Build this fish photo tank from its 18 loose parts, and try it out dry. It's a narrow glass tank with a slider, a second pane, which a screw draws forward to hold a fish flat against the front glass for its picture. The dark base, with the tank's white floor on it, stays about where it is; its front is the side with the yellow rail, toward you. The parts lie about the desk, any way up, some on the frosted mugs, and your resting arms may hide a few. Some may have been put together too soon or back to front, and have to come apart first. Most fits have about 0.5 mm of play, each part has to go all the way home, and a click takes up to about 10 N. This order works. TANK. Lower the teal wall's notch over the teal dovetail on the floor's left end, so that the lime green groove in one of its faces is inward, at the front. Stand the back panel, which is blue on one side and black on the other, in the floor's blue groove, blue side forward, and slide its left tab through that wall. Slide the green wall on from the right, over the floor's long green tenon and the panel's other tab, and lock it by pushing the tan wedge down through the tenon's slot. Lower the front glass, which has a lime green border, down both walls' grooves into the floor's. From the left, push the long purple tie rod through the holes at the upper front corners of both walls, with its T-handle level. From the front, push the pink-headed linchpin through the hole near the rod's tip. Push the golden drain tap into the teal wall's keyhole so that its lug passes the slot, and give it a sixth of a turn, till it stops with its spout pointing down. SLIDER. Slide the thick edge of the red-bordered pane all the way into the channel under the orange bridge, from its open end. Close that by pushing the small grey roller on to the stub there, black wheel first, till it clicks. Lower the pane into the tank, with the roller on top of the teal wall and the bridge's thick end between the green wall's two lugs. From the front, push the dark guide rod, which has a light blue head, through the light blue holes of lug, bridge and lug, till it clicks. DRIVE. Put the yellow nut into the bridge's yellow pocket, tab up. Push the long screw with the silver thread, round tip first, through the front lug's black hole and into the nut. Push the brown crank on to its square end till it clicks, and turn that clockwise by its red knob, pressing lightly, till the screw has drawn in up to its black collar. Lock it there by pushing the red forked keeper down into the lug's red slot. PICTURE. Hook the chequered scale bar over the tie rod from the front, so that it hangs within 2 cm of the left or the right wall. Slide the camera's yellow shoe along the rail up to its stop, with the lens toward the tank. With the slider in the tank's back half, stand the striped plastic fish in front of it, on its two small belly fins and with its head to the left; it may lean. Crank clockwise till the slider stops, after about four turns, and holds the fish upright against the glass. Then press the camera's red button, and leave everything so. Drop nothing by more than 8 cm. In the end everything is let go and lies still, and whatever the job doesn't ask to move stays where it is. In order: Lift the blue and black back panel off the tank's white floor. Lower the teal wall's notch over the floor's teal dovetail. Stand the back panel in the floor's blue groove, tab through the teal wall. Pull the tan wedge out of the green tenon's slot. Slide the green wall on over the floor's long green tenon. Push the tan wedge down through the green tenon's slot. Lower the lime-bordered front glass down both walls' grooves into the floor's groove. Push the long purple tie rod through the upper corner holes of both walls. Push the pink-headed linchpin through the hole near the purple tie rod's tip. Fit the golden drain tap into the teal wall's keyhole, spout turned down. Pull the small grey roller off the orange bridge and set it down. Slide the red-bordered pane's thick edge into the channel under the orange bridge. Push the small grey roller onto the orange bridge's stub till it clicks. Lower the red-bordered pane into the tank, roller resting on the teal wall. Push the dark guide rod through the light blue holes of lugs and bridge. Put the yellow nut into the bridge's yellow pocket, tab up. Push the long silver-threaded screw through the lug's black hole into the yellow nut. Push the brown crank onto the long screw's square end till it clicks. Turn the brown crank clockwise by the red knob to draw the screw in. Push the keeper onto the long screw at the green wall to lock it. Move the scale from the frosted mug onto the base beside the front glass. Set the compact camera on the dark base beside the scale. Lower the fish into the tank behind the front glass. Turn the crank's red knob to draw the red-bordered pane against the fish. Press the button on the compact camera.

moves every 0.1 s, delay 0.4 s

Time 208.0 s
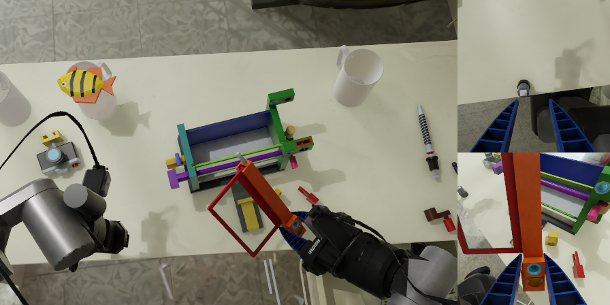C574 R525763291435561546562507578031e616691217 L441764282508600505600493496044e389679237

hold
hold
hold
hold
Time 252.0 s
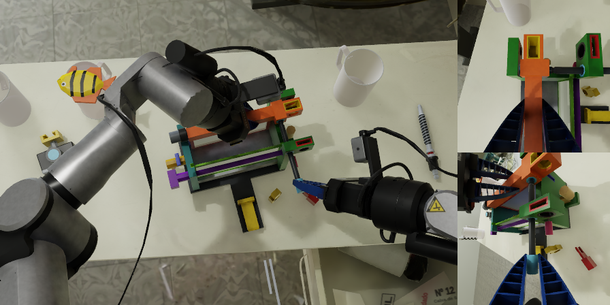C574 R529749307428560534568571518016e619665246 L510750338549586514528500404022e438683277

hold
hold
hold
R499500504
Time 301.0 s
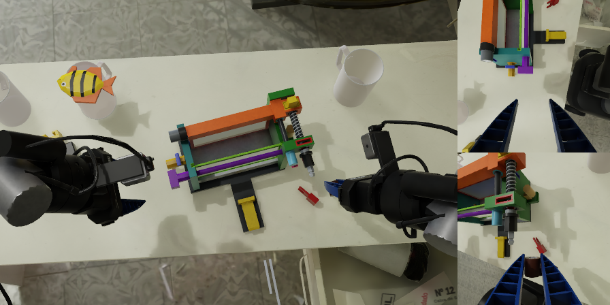C574 R544750307452581533587542524023e619650250 L458738301549586514528500404045e387669239

R497499499
R498499500
hold
hold
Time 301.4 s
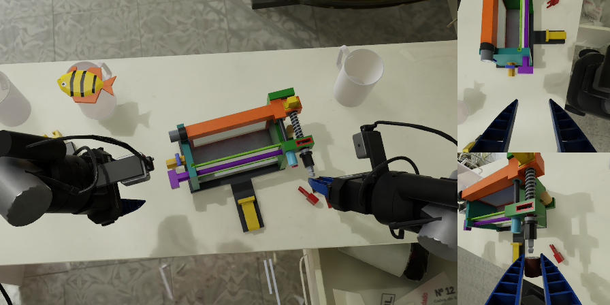C574 R538749308444575536583550524023e619654250 L458738301549586514528500404045e387669239

hold
R499500501
R499500502500499499490
R499500504
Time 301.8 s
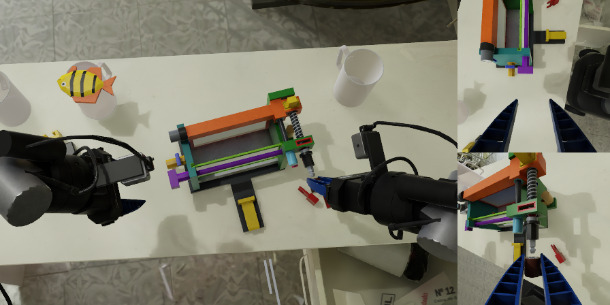C574 R537749308444575536583551524023e619654250 L458738301549586514528500404045e387669239

R499500505
R499501504
R499500504
R500500503
hold
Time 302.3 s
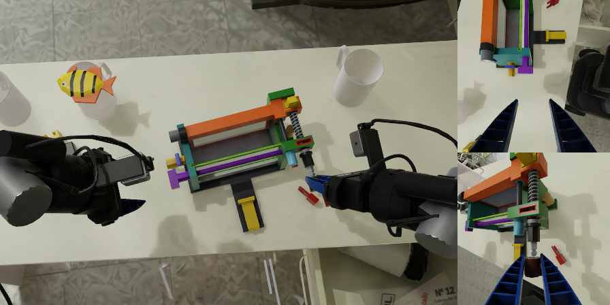C574 R536749309444575535583550524023e618654251 L458738301549586514528500404045e387669239

hold
hold
hold
R499500504
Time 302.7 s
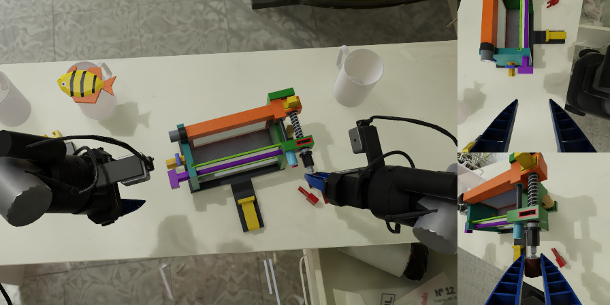C574 R536749310444575535583550524023e617654252 L458738301549586514528500404045e387669239

R498500507
R497500507
R498500506499500501490
R499500504
R499500504
R498500504
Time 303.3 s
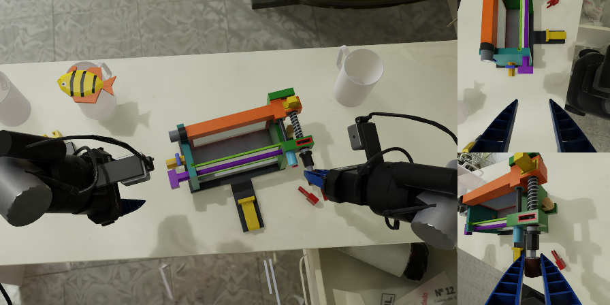C574 R536749312444575535583550524023e617654253 L458738301549586514528500404045e387669239

R499500505
R499500505
R499500503
hold
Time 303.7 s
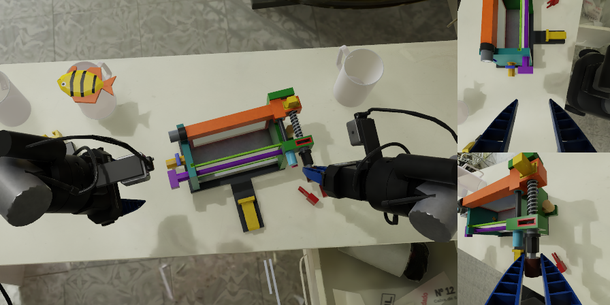C574 R535749313444575534583551524023e616654254 L458738301549586514528500404045e387669239

hold
hold
R499500503499500504490
R498499505498499508490
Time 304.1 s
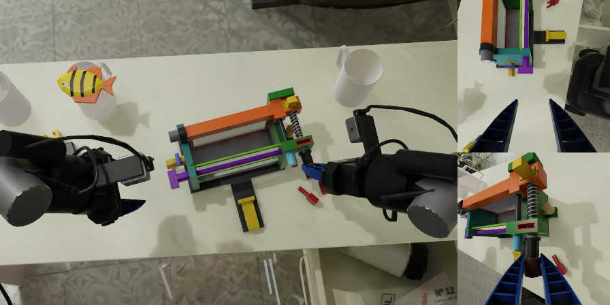C574 R535749314444575534583551524023e615655255 L458738301549586514528500404045e387669239

R499500505499500506490
R500500504500502503490
R499500503
R499500503
R499499503
R499499503
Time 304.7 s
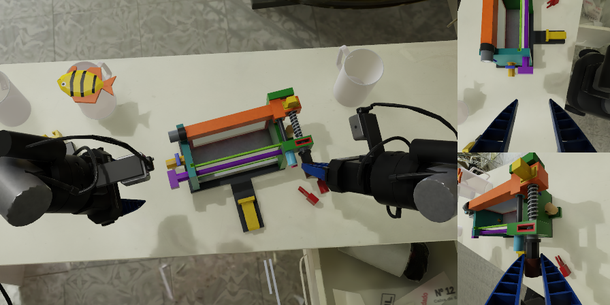C574 R535749315438572532578557524023e616659253 L458738301549586514528500404045e387669239

R499500503
R499500503
R499499503
R499499503
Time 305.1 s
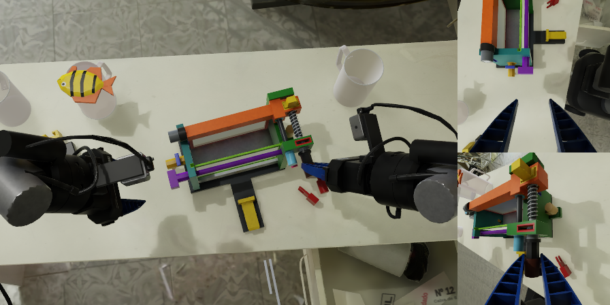C574 R535749315438571532578558523023e616659253 L458738301549586514528500404045e387669239

R500500503
R499500503
R499499503
R499499503
R500500501
R500500500500500500490
R500500500500500500524
R500500500500500500524
R500500500500500500517
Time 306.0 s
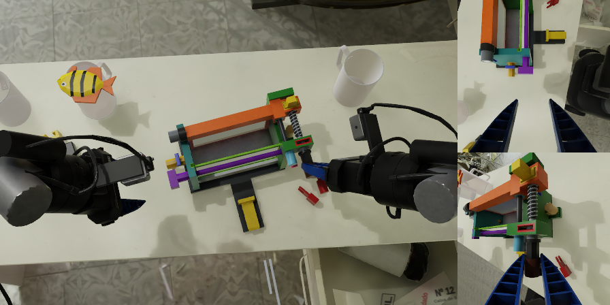C574 R535749315438571532578558523023e616659253 L458738301549586514528500404045e387669239

hold
hold
hold
hold
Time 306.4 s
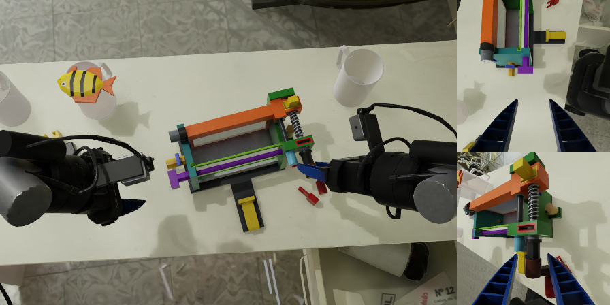C574 R535749315438571532578558524044e617659253 L458738301549586514528500404045e387669239

R506493497
R512486494
R516482493
R516482493
R511491495502502502495
R506501496504505503495
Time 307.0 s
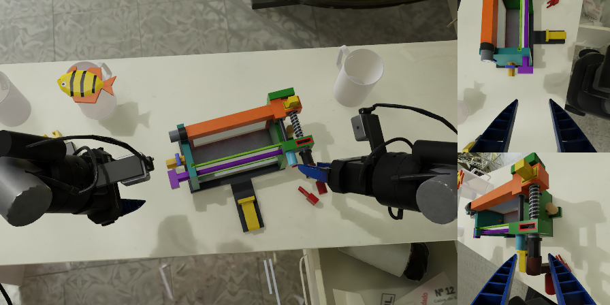C574 R536747314438571532578558524046e618658251 L458738301549586514528500404045e387669239

R506508492506508505500
R507509490508510507500
R510513486509514509500
R510514486512517511500
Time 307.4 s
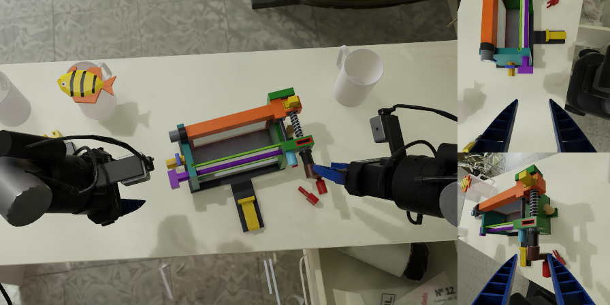C574 R541741312437569536578558524043e622654245 L458738301549586514528500404045e387669239

R510516482513517513500
R507517479512517514500
R506517482511516513500e493542480
R502516483510514512500e488542483
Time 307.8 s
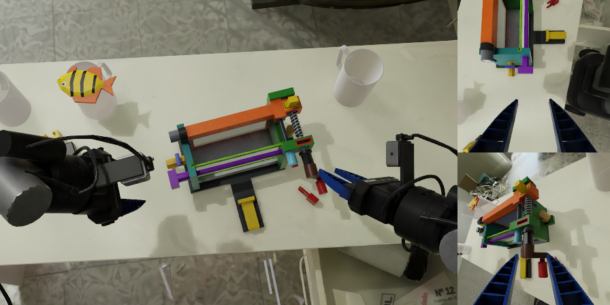C574 R544744310439555557575563520042e624660237 L458738301549586514528500404045e387669239

R499514485508511509500
R498512488506509508500
R499508492504506505500
R499507494502504503500
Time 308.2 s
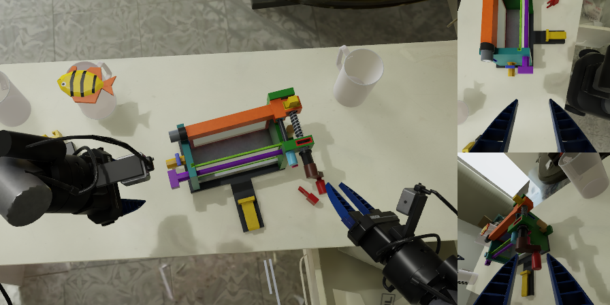C574 R546748305447529580567572518042e623676227 L458738301549586514528500404045e387669239

R500503497
R500502498
hold
hold
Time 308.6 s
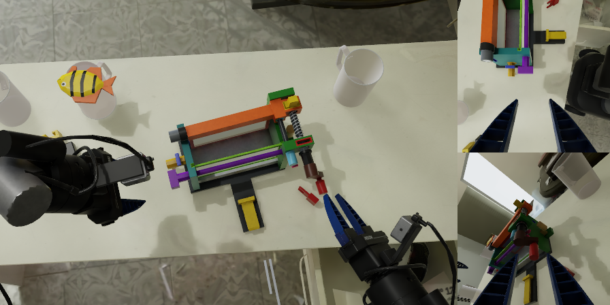C574 R545752301454516587562577518042e618687223 L458738301549586514528500404045e387669239

R497503504
R493505509
R489504515
R489502519
R492500516
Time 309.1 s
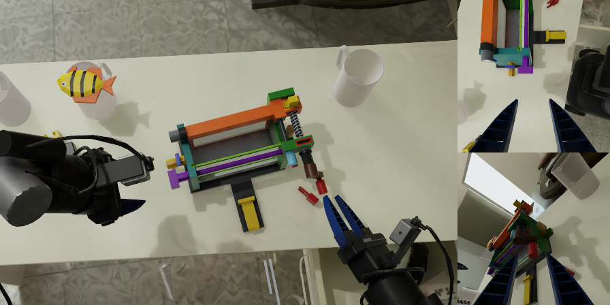C574 R545752301455516588561577518042e617689222 L458738301549586514528500404045e387669239

R494500511
R497500507
R498499504
R499499503501499500464
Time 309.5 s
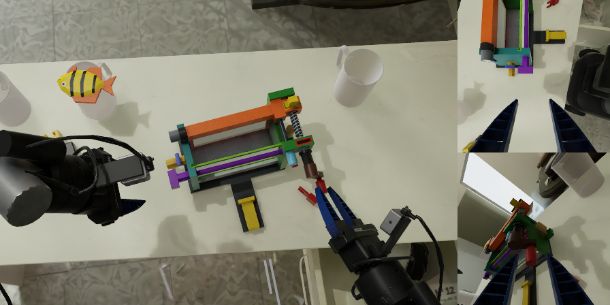C574 R542754305455516588561577517042e615692225 L458738301549586514528500404045e387669239

R499499502501499500464
R500500501500500500479
R499500500500500500490
R499500500500500500491
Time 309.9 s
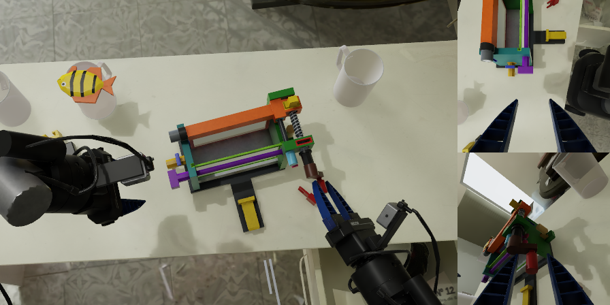C574 R541754308455516588561577518034e613693226 L458738301549586514528500404045e387669239

R500500500500500500491
hold
hold
hold
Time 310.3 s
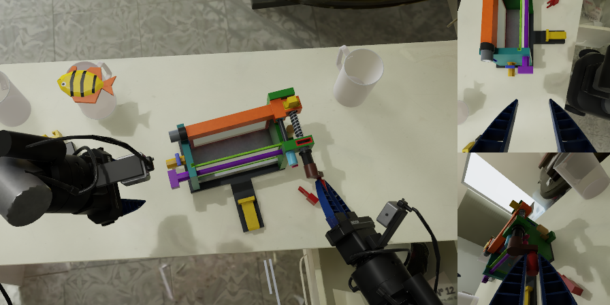C574 R541754309455515588561577518016e613693226 L458738301549586514528500404045e387669239

hold
R495502499
R490504498
R486503497
R485501497
R485497496
R486494497
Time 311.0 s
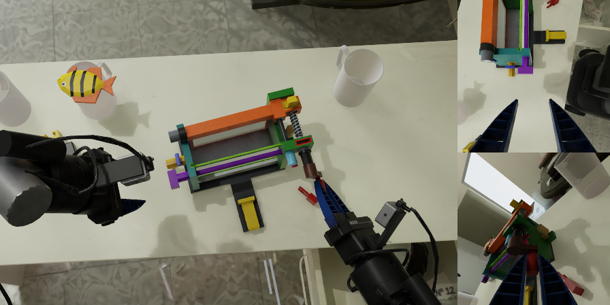C574 R540755308455515588561577518016e613693226 L458738301549586514528500404045e387669239

R487492497
R488489498
R491486499
R493485499
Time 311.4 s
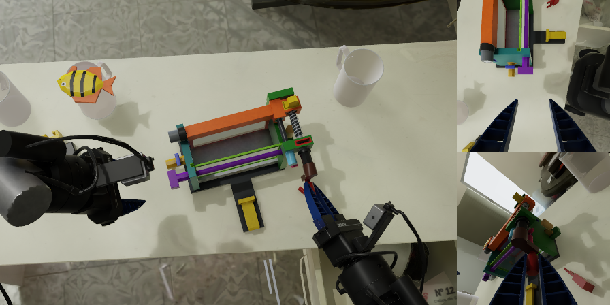C574 R535755307455516588562577518016e611696226 L458738301549586514528500404045e387669239

R497485501
R499484502
R502483503e506494494
R504484503e507493494
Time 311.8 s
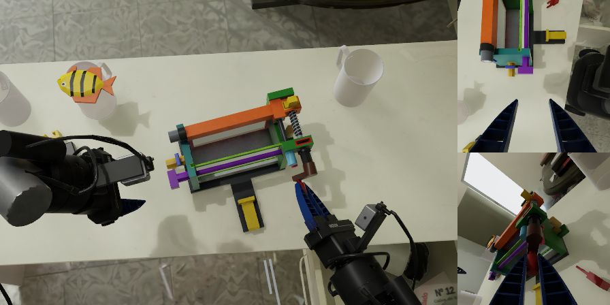C574 R530751307455516588561577518016e611696225 L458738301549586514528500404045e387669239

R508486505
R510488505
R512490506
R513492507
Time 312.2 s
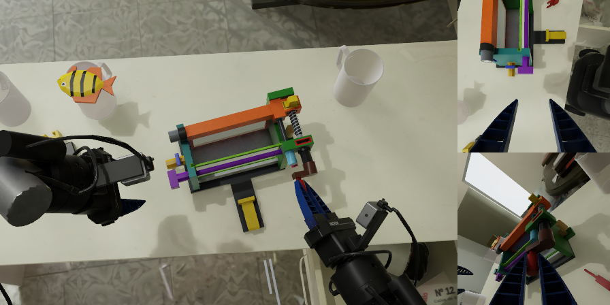C574 R530746307454516587561577518016e613694224 L458738301549586514528500404045e387669239

R514495508
R516497507
R516501507
R515505507
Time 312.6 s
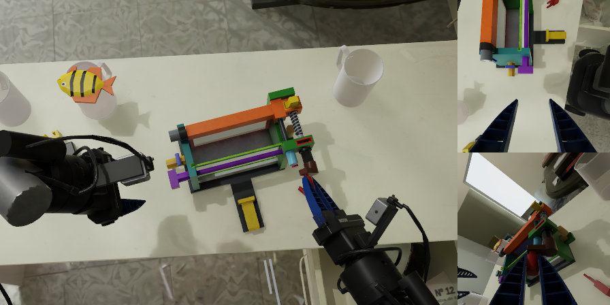C574 R533742307454516587561578518016e616690224 L458738301549586514528500404045e387669239

R510504505
R508503504
R506503503
R505503503
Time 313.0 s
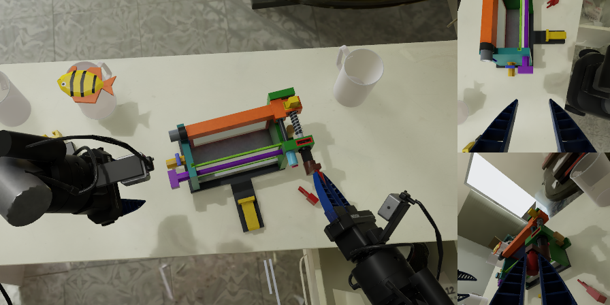C574 R538742309454515587560578519016e618687224 L458738301549586514528500404045e387669239

R504502503
R504502503
R504502502
R504502502
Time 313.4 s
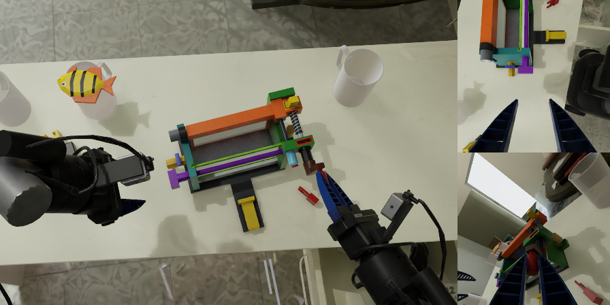C574 R539742309454515587560577519016e618687224 L458738301549586514528500404045e387669239

R503502502
R503501502
R503501502
R503501502
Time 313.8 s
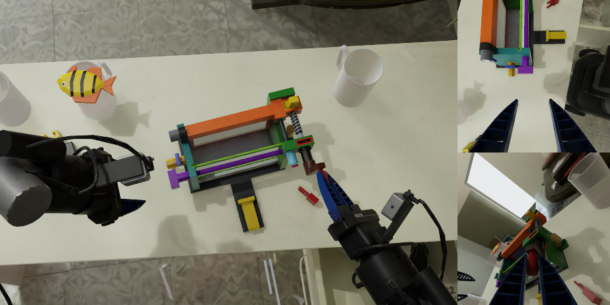C574 R539742310454515588561577519016e618687224 L458738301549586514528500404045e387669239

R502501502
R502501502
R502501502
R502501502
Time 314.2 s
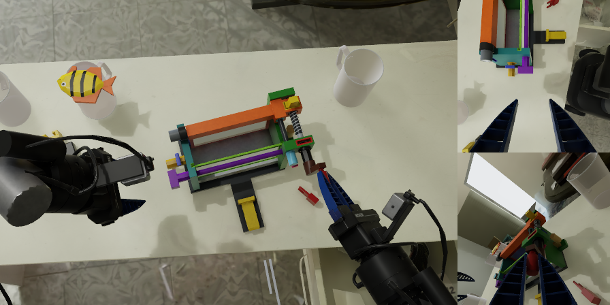C574 R540742310454515588561577519016e618687224 L458738301549586514528500404045e387669239

R501501502
R501501502
R502501502
R501501501
R501500501
R501500502
R501501501
hold
R501500501500500500521
R501500501500500500521
R501500501500500500514
hold
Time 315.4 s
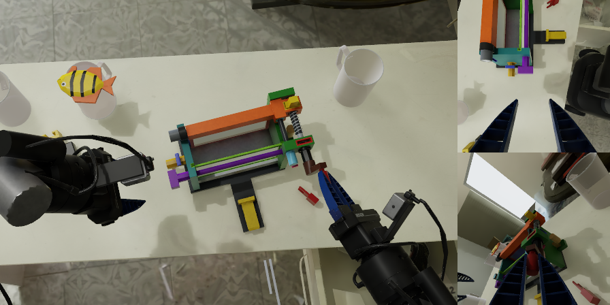C574 R540742310454515588561577518016e618687224 L458738301549586514528500404045e387669239

hold
hold
hold
R504498491
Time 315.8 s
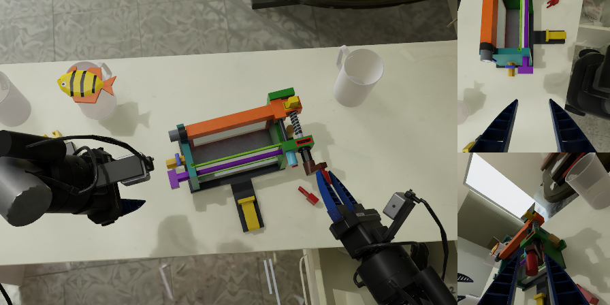C574 R540743310455515588561577518035e618687224 L458738301549586514528500404045e387669239

R509497482
R511499476
R511499476
R507505485501498497500
R504511493504495493500
R503520497507492488500
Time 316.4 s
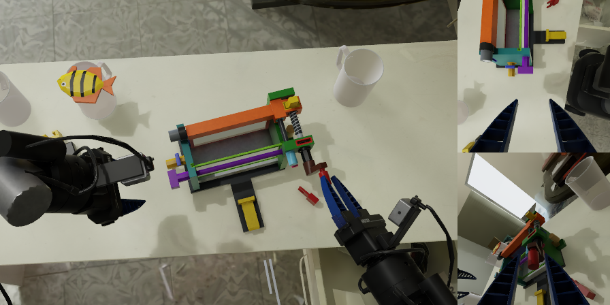C574 R543741306454514588561577519035e620685223 L458738301549586514528500404045e387669239

R503526498510489484500
R503533498512486480500
R504537498514485477500e491513507
R504538498514485477500e489514507
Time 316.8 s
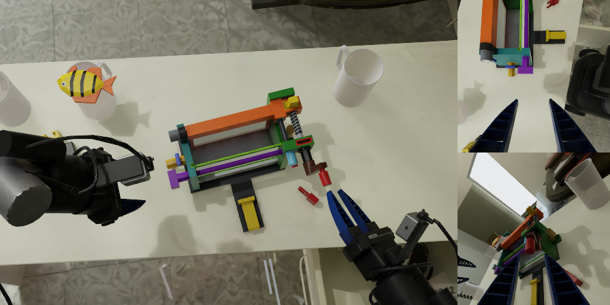C574 R545743301451514586565571526035e621683221 L458738301549586514528500404045e387669239

R506537500514486478500
R504533500513487480500
R503529500511488483500
R502523499508490487500
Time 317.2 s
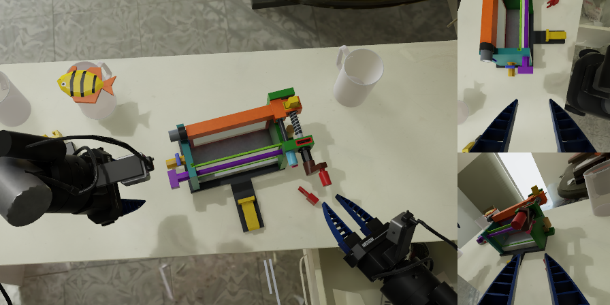C574 R546757299438517577575542551035e618687225 L458738301549586514528500404045e387669239

R501518499507492489500
R500512499505495492500
R499508499503497496500
R499504499
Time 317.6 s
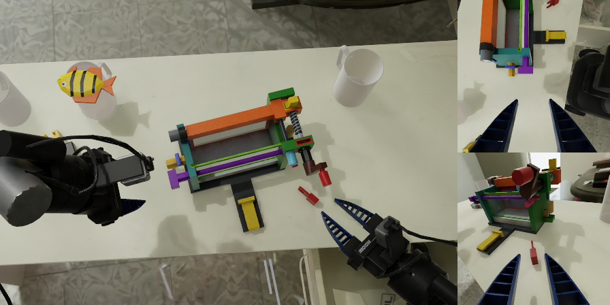C574 R548770299430523568571512569035e614691229 L458738301549586514528500404045e387669239

R499502499
hold
R498501498
R498500498
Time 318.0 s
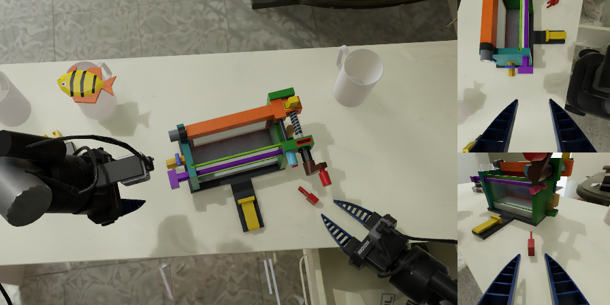C574 R548774299428526565567500574035e612692231 L458738301549586514528500404045e387669239

R498500498
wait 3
R494502504
R489503508
R486504512
R486505514
R489503512
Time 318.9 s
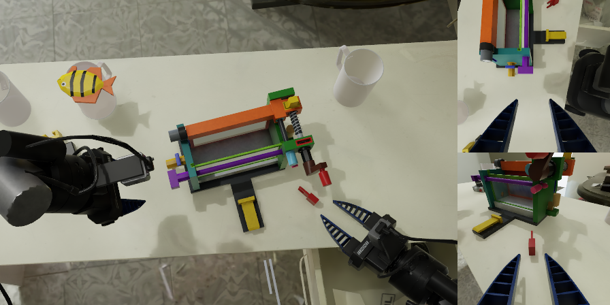C574 R547774299428526564567500575035e612693231 L458738301549586514528500404045e387669239

R492502509
R497501506
R498500504
R500500503500500499464
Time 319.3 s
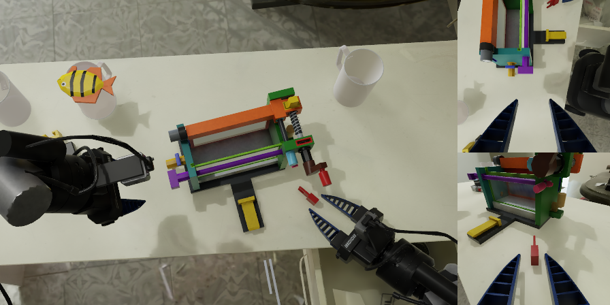C574 R542776303428526564566500575035e608696234 L458738301549586514528500404045e387669239

R501500503500500499465
R501499502500500500479
R502500502500501500489
R502500502500501500489
